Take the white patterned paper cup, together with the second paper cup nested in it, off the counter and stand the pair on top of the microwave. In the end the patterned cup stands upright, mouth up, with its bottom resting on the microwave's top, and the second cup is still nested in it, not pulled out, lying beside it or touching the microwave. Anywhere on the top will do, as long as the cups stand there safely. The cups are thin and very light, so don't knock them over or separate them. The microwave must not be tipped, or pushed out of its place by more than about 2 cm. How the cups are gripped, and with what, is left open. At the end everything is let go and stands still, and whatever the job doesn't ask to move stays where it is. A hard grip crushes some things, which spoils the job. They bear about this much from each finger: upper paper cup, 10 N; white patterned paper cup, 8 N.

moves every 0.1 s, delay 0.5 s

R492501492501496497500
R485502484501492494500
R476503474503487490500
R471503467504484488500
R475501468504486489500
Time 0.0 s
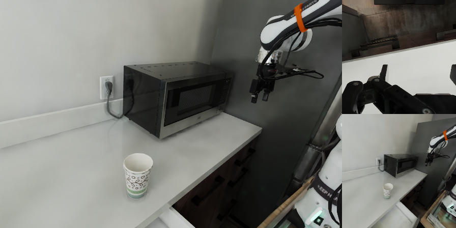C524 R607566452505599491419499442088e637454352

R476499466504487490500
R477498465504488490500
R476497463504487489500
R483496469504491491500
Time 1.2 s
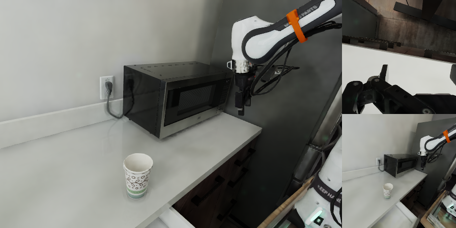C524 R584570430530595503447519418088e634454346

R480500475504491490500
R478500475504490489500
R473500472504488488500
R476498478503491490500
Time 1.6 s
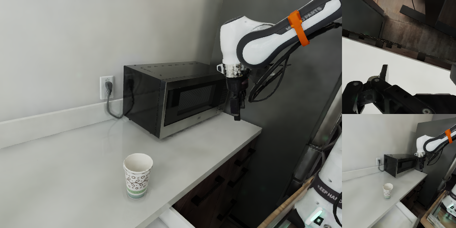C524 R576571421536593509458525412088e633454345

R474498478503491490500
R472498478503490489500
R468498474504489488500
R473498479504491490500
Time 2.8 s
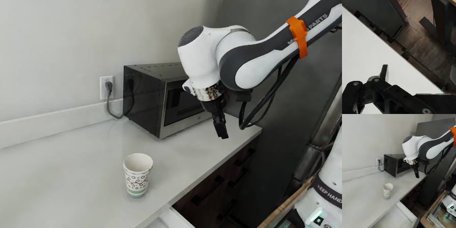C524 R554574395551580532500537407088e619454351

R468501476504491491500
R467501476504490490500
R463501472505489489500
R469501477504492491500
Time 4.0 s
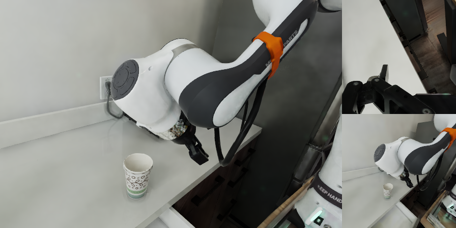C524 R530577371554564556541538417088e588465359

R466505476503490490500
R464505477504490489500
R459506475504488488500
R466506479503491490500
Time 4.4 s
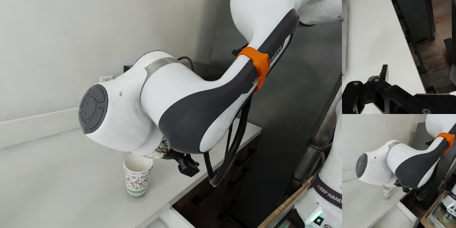C524 R521579363552558563553537424088e577473357

R465509478503491490500
R464509478504490490500
R459510477504488489500
R467508480504491491500
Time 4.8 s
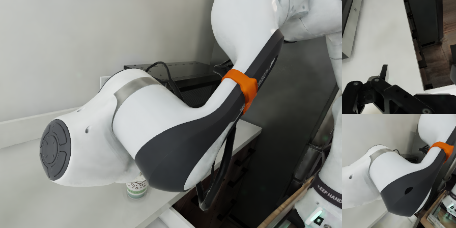C524 R512581355548552571565534432088e568482353

R466512481504490490500
R464515482504489489500
R463516484505489488500
R464523488505486487500
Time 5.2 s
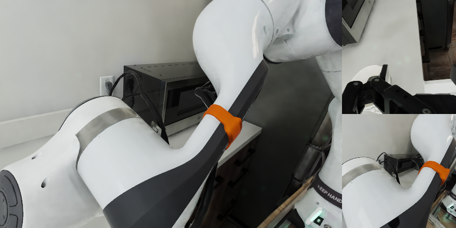C524 R503585348543547577575529441088e561493346

R467527492506485486500
R476521496505488488500
R482519503505489489500
R486515507504490491500
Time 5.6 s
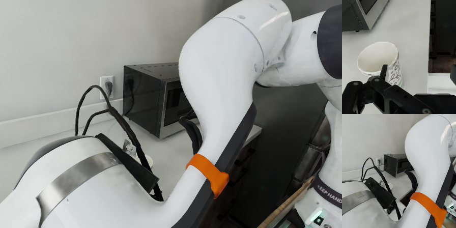C524 R494590343536541584585523452088e556504337

R487512510503490492500
R488511509502490493500
R490507507502492495500
R493506507502492496500
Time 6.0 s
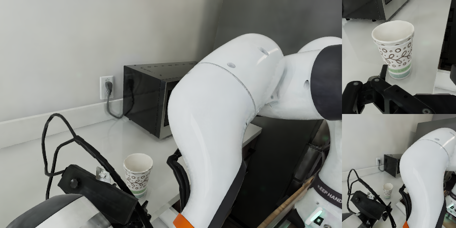C524 R486598340527533590593513467088e554516330

R494505507502493496500
R495504507502492496500
R495504508502492496500
R496504509501492496500
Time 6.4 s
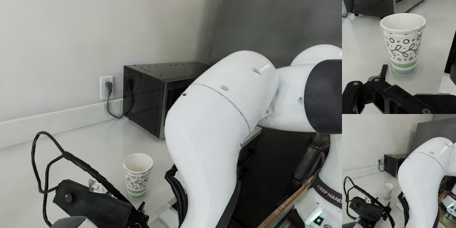C524 R484603342522529593597506475088e553521329

R496503509501493497500
R496500507501495498500
R496497506501496499500
R496495505500497499500
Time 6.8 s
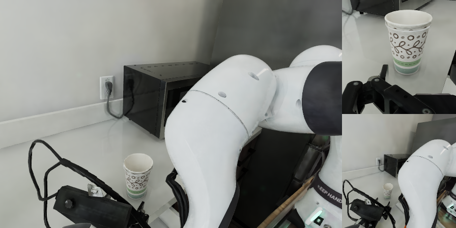C524 R483605344519527594598503480088e553521329

R496495504500497499500
R496495504500497499500
R496495504500497500500
R497495504
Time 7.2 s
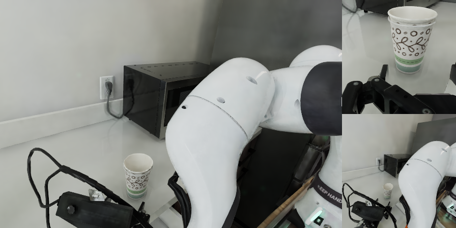C524 R483608345516526595599500484088e553521329

R498495503
R499496501
R500497500
hold
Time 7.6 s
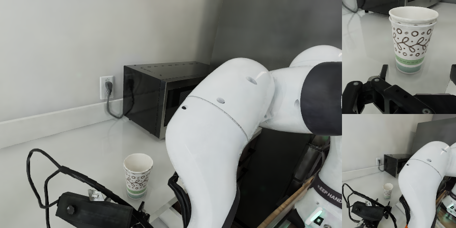C524 R483608345515525596599500485088e553521329

hold
hold
hold
hold
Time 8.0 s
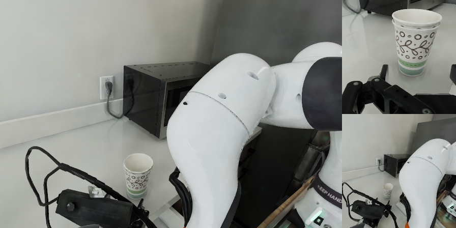C524 R482606346513526596599500486088e553519330

hold
R501505506
R503508513
R505512524
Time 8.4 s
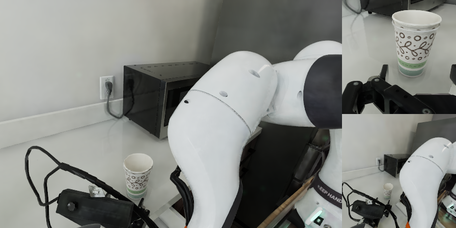C524 R482606346513525596599500487088e553519330

R508514533
R509511540
R510507543
R510502542
R509498539
R508496530
R507496523
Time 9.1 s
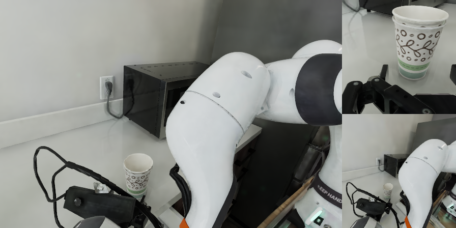C524 R483610353514525596599498486088e553518333

R505496512500499502489
R503497504500499502489
R502497499500499502492
R500498497
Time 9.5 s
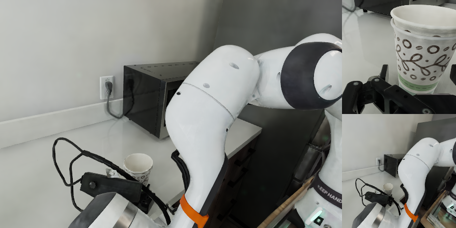C524 R485612366515525596599498486088e552514340

R500498497
R499498497
R500498498
R500499498
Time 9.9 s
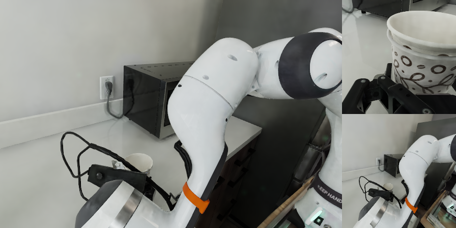C524 R486612371514526596599497486077e552511343

R500499498
R500500498
R500496498
R501492499
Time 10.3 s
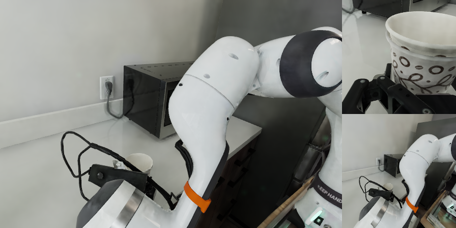C524 R487611371514526596599498486078e553511343

R503486499
R504482500
R504475500
R505470501
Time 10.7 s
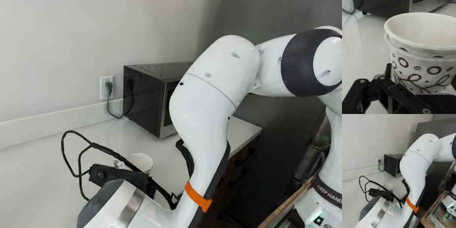C524 R487611371513526596599499487078e553510343

R505463501
R506457501
R508453502500502497500
R510450502500503496500
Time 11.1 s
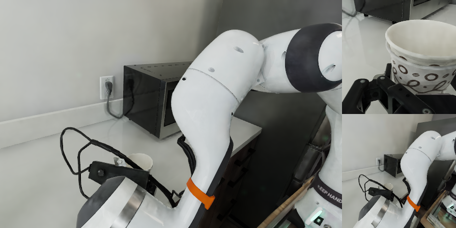C524 R486608370512526596599500487078e554507343

R511464502499503496500
R511478502499504496500
R511491502499504496500
R510498502499504495500
